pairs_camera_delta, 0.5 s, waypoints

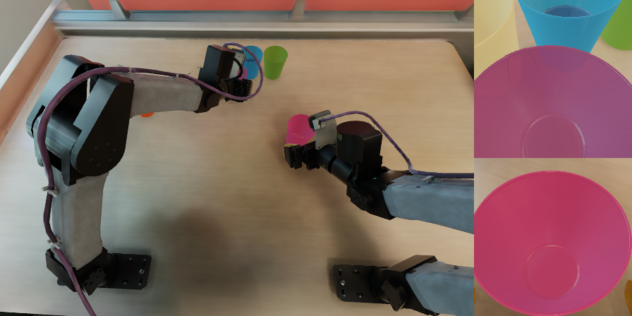R 186 -46 559, -28 -44 85, 93 -33 13, 92. L -6 -241 657, 31 -43 84, 93 34 -17, 68. Camera 549, -2 -41 -91

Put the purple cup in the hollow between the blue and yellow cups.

R: position x=-8 y=-19 z=+15 rotation rx=+0.9 ry=-0.3 rz=+0.1 grip=+1 | L: position x=+7 y=-16 z=+8 rotation rx=+2.1 ry=+0.7 rz=+0.2 grip=-3
